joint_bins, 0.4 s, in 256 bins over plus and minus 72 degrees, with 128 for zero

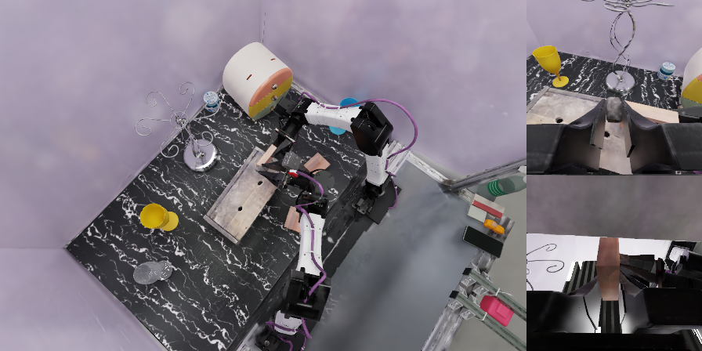R joints 2 118 82 -47 -86 96, 381 -120 211, -3 100 -8, -100 -3 -3, 21. L joints -64 114 84 37 -82 5, 355 -44 267, 95 30 1, 30 -95 3, 22. Camera 207 161 1056, 16 -23 -96, -79 -62 1

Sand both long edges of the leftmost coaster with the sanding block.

128 127 123 138 129 134 0 129 132 128 134 130 130 0
